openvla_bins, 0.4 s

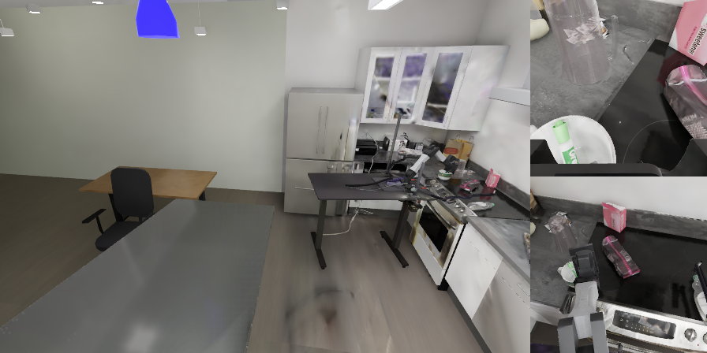R 2032 -37 2773, 78 37 52, 37 39 -84, 45. Camera 1230, 0 -91 -42

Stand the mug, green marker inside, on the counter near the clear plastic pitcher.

142 136 138 129 128 128 159
